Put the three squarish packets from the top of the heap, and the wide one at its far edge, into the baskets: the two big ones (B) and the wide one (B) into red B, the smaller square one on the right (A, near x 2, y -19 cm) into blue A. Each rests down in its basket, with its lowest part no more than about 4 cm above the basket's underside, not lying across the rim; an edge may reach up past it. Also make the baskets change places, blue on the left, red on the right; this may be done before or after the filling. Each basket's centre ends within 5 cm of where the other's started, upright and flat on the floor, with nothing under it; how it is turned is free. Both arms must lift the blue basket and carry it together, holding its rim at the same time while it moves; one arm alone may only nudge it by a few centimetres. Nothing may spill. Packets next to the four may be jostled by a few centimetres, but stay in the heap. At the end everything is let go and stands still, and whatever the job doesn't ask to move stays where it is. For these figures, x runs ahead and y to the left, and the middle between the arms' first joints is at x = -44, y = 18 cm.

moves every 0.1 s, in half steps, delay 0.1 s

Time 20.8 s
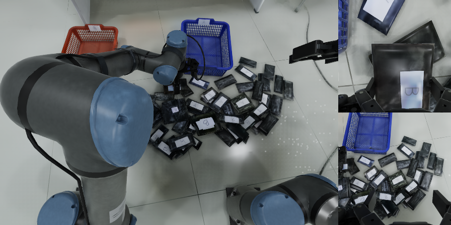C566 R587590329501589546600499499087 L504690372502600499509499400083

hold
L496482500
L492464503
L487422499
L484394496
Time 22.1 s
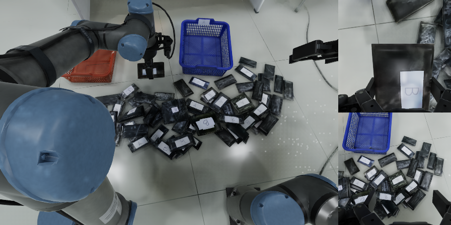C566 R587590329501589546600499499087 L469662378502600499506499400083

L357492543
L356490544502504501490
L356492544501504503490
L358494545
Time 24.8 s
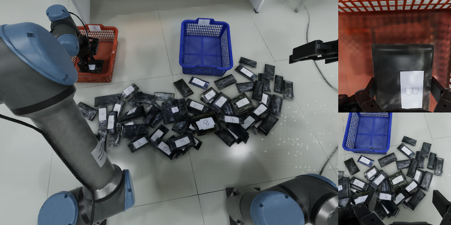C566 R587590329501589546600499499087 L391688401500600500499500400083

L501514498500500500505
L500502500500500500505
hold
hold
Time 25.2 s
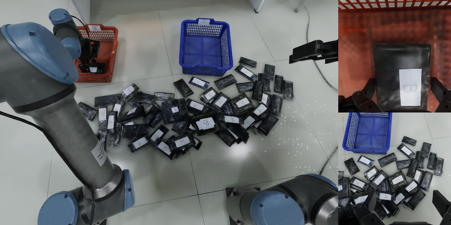C566 R587590329501589546600499499087 L391689401500600500499500400088

hold
R499514502497506501500 L500480500
R500528506495512502500 L500462500
R497560512490524505500 L500420511
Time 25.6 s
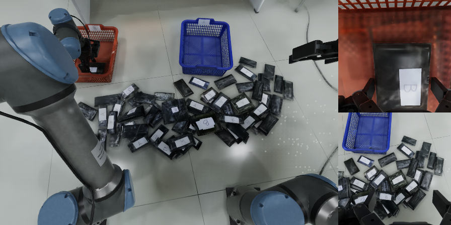C566 R587592330502589545600500496087 L391687401500600500499500400088

R497580518485532505500 L500394522
R496602520482540508500 L507368537
R496610522480544507500 L517364545
R496616522480546507500 L557396509511500500500
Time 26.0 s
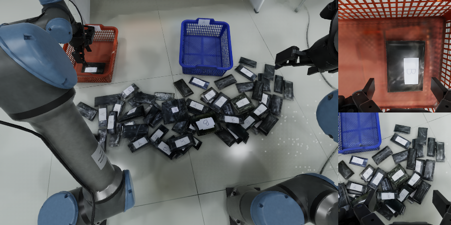C566 R586608333507594534596503474087 L392666406500600500499500400088

R495616524480546507500 L593434466517498500500
R495614524479546509500 L621478423522498500493
R496616522479546509500 L619490420522496500493
R494616521479546509500 L620502414522498500490
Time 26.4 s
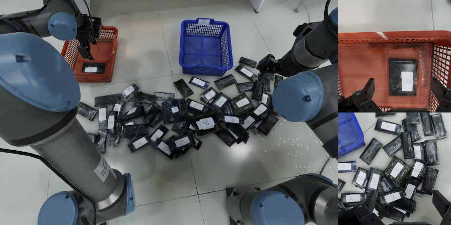C566 R585632338510598517583501444087 L413659395500599513501513401081

R496616522480546507500 L620500414522496498500
R494614521479546509500 L620502414520498499493
R496616522479546509500 L620502414520496497500
R494616521479546509500 L620502414522498500493
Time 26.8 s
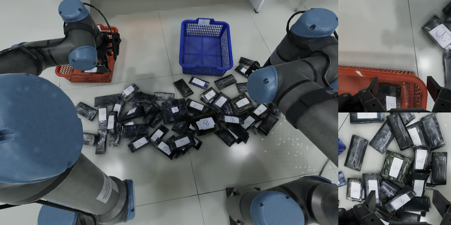C566 R584653342507600502563497422087 L434659380501597526503526403074

R493616523480548507500 L618502413522496500500
R495608519483538506500 L618502413522496500493
R496604516487528506500 L618502413520496499500
R500580506495512502500 L620502414522498500493
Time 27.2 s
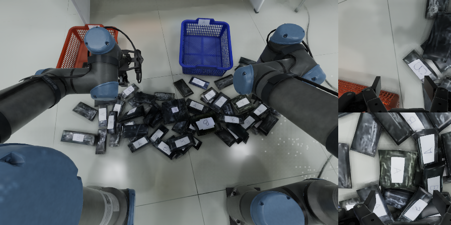C566 R583670345503600491546491412087 L453660366501593537505537407067

R500562500497506501500 L620504414522498500500
R501528498 L620504414522496500493
R500514500 L618504413520496497500
L618502413520496499493
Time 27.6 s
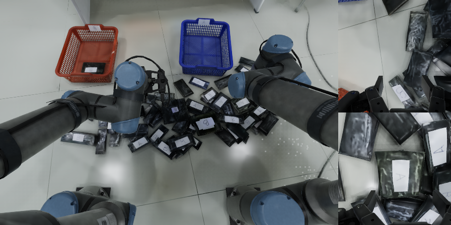C566 R583678345502599490544490411087 L475661351500587549507549413061

L618502413522498500500
L618504413522498500493
L618506413522498498500
L618506413520496499493
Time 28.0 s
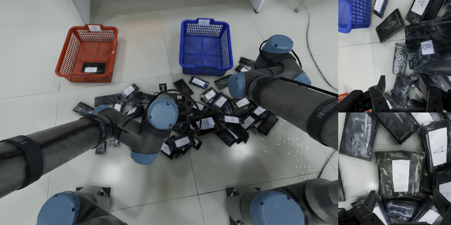C566 R583678345502599490544490411087 L499661333500579562509562422053

L618504413520496499500
L620502414522496500493
L618504413522498498500
L620504414522498500493
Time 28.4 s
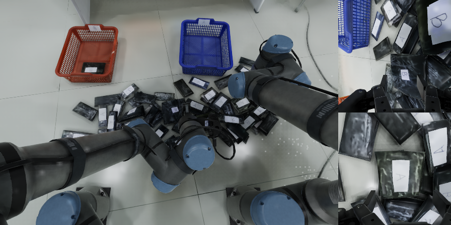C566 R583678345502599490544490411087 L518662319498571570510570430047

L618502413520498499500
L602520426517496500494
L584538439515498500500
L545550466509498499500
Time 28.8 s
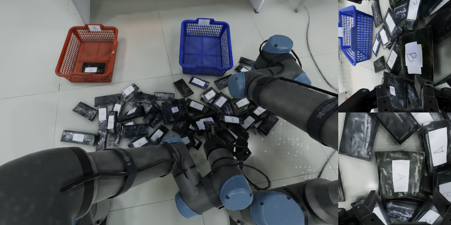C566 R583678345502599490544490411087 L537665306497563578512578438041

L519548484
L500530500
L498514499
hold
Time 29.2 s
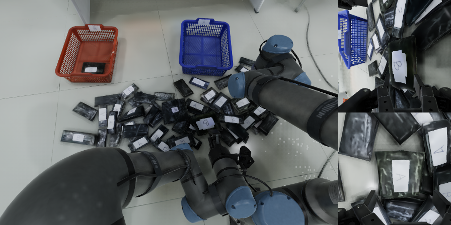C566 R583678345502599490544490411087 L539671304497561579512579439040

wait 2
R502512501 L499512504
R501524503499500497500 L499524508501500496500
R503544503 L500544517502500494500
R502552505498502495500 L498554521501500492500
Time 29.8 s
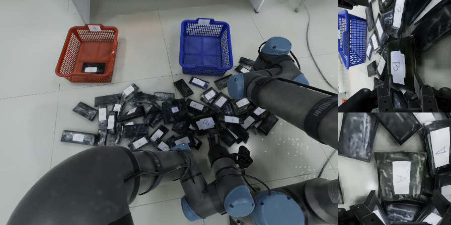C566 R583682345503599490543489411087 L539675305499561580514579440040

R503548503 L497548529
R503536503 L497536535
R504518495 L499522536
R507508488 L501516530
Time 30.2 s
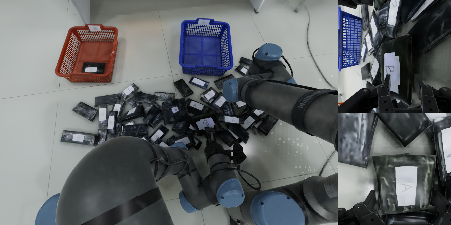C566 R584689345504599489542488410087 L539682312500561579515579440040

R506502490506500502500 L501510513500500500460
R503504497511500504500 L501506503500500500460
R499506502516500508500 L501494498500500500460
R499506502518500509500 L501484498500500500477
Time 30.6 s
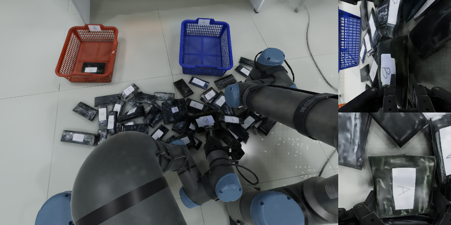C566 R584690344501600495542495409087 L539683313500561579515579440022

R499502502513500505460 L498464506500500500478
R499498502506500502460 L497452512500500500480
R499496502500498500460 L495442524500500500481
R500498500500498500460 L492444531500500500483
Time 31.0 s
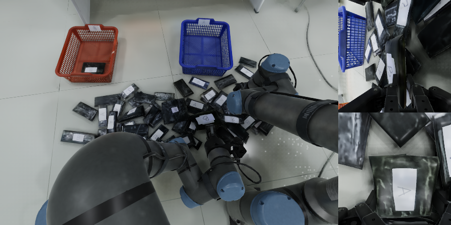C566 R584690344499600499542499409084 L538674315500561579515578440015

R499498502500500500460 L495462524500500500485
R499498502500500500460 L498484510500500500486
L502498501500500500487
L502498501501500498488
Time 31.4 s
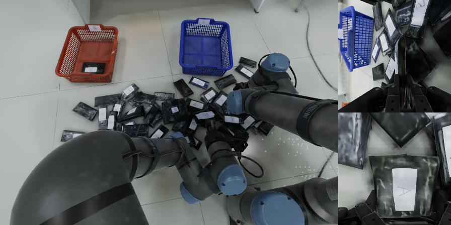C566 R584690344499600499543499410084 L538671317500561579515578440013

L502498501501500498488
R500480500 L502480501
R500460500 L500462500
R500418500 L500418500
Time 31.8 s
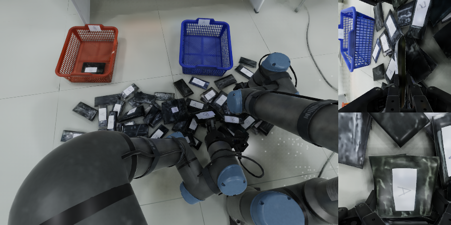C566 R584687344499600499543499410084 L538668317500561579515578440013

R500394500 L500390500
R496366511 L473382519
R490360520 L448396540502502501490
R465394562 L408442569502504501490
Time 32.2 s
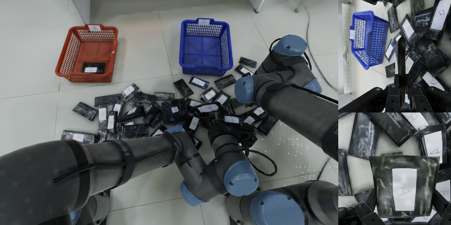C566 R584666346499600499543499410084 L534649321500561580515579440013

R443434596 L391476582502506501490
R426480628 L376500591503506499490
R425494630 L377498589503508499490
R425506632 L378498587502506501490
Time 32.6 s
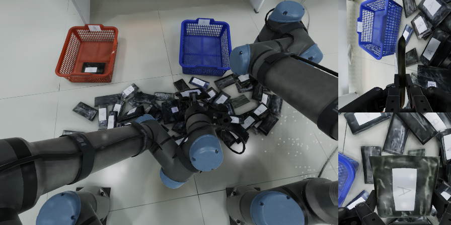C566 R571657368499600499543500410084 L510646338504559580513579441013

R425506632 L377498589502506501490
R425504632501500498490 L379498590502506501490
R425504632 L379500590503506499490
R425504630 L379500588502506501490
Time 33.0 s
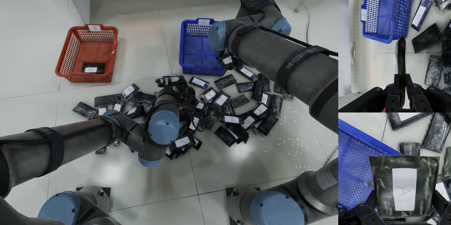C566 R559657389500600500543500410084 L491646352506559581510580441013

R425506632 L379498590502506501490
R429506620 L377498589502506501490
R435506612 L377498589503506499490
R453506581502500501490 L378500587503506499490
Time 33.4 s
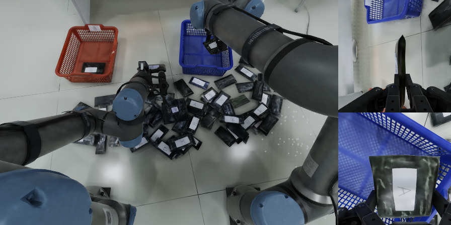C566 R546658412500600500543500410084 L469646368509558581508581441013

R466506560 L379500590502508501490
R485506526 L379500590502506501490
R490504513 L379500590502506501490
R498504499 L379500590501506498490
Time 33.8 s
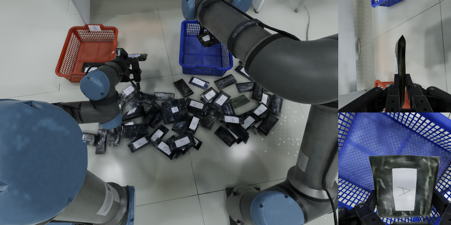C566 R542658419500600501543501410084 L447646385513557581506581442013

L378500592502506501490
L376502591502506501490
L377502589502506501490
L377502589501506498490
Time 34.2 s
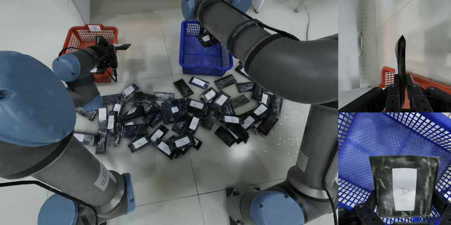C566 R542658419500600501543501410084 L422646403516556581503582443013

L379500590501506498490
L379502590502506501490
L379500590502506501490
L388504583502506501490
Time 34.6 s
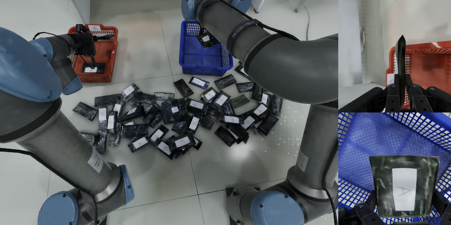C566 R542659419500600501543501410084 L402646417519555581501582443013

L395506575502506501490
L437524546
L470538522
L499534502
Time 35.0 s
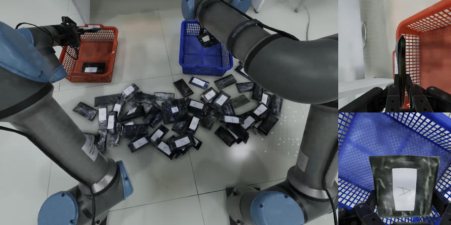C566 R542659419500600501543501410084 L389650427521555581500583444013

L500516500
hold
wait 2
R500520500 L500520500
R500540500 L500536500
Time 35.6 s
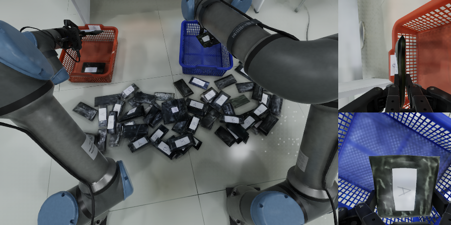C566 R542659419500600501543501410084 L389652427521555581500583444013

R500584500 L500574500
R500610500 L500598500
R501626498 L501612498
R501620498 L501606498
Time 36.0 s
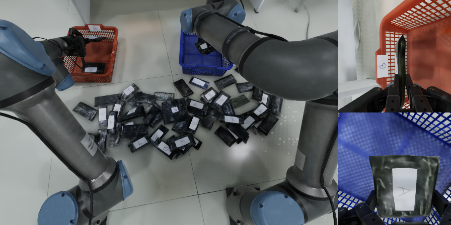C566 R542679419500600501543501410084 L389669427521555581500583444013

R501590498 L501578498
R500564500 L500558500
R500528500500500500514 L500526506500500500518
R500514500 L500520511498500499517
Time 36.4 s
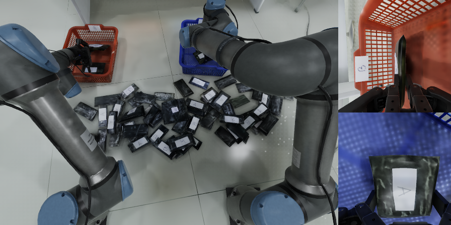C566 R542690419500600501543501410084 L389678427521554581499583445014

L501514513494500498527
L504514512492500499519
L501520496487500499510
L498522482485500500500
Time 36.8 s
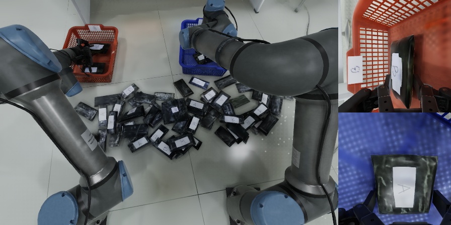C566 R542690419500600501543501410088 L389681429521558579500580441041

L495508459478500500500
L495494442474500501500
L498490456483500500500
L498492482494500500500
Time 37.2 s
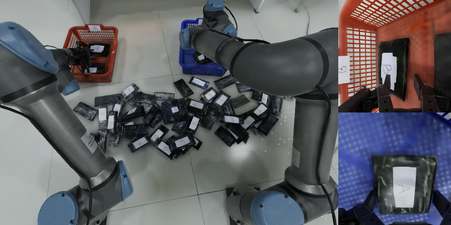C566 R542690419500600501543501410088 L389681421522568570500572430040

hold
hold
hold
hold
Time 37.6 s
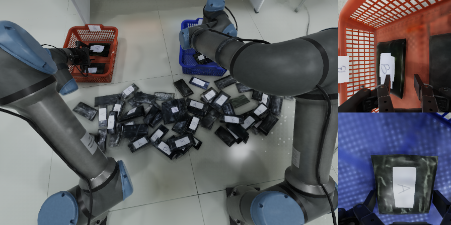C566 R542690419500600501543501410088 L389681421522568570500572430040

L500480500
L500462500
L500420500
L500394500
L511368489501498503500
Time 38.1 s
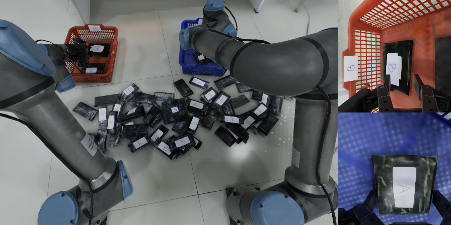C566 R542690419500600501543501410088 L389670421522568570500571430040

L521364478
L561406444499494504500
L588450418497492503500
R498480499 L610490399497490503500
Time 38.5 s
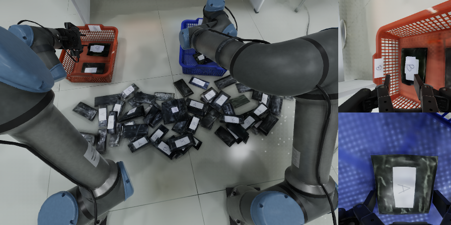C566 R542690419500600501543501410088 L400652410518569570502571429040

R493460495 L608494401499492504500
R491414496 L609498399499492504500
R488380497 L609498397499492504500
R488354491500496500500 L609498397499490504500
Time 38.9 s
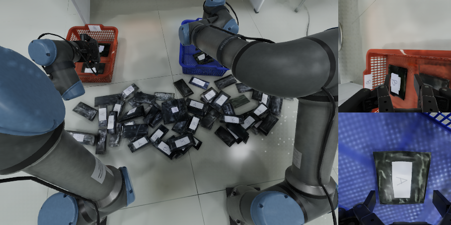C566 R540678419500600500543500410088 L417652394513570570504570429040

R487350480499490497500 L610498399499490504500
R471392448496468494500 L609498399499490504500
R458438421495452491500 L609498399499490504500
R446482397493438491500 L609500397499492504500
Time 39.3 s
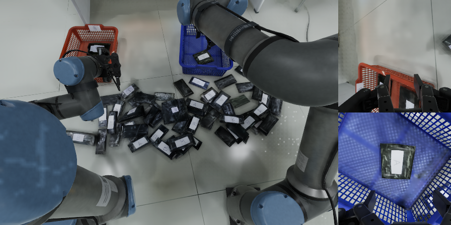C566 R536659410503600498557497418088 L437652376507571570507569428040

R447490395493438491500 L611498398499492504500
R447496395493438491500 L609498397497492503500
R448496396493438491500 L609498397497490503500
R448496398494438489500 L607500396497490503500
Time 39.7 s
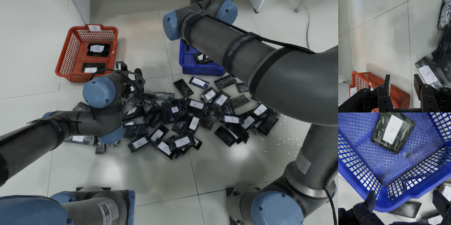C566 R526659391510599495583489446088 L457652357502573569509568427040

R446498397494438489500 L609500397499490504500
R446498397494438489500 L607500398499490504500
R447498395493438491500 L609500397499490504500
R446496397493438491500 L609498399499490504500
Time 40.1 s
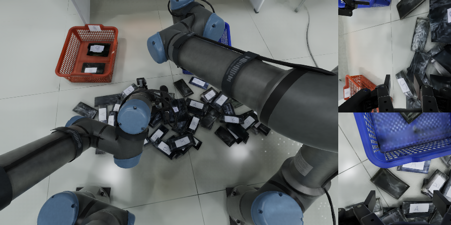C566 R516659372519598497597481483088 L476652339495574568513567427040

R446498397493438491500 L609498397499492504500
R453514411493446491500 L599520406497492503500
R460530422495454491500 L592540414497492503500
R478544457497474497500 L557578449
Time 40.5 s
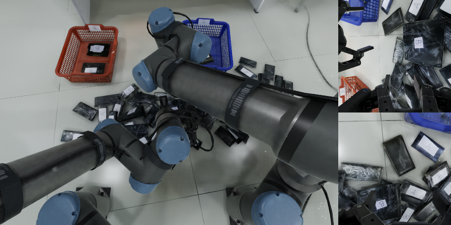C566 R506663354525597500595475520088 L496656320490575566515567427040

R490546481500488500500 L524602477
R501528503 L498594499
R500512500 L498568499
L500530500
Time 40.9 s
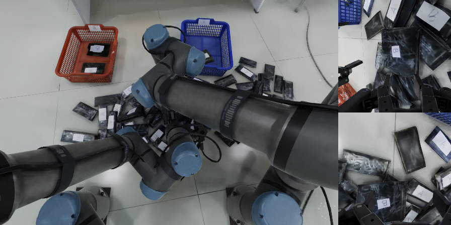C566 R506668353525597501594475522088 L498671319489575566516567427040

L499514497
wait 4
R497512501
R496524500
R491552501499496502500 L497516503
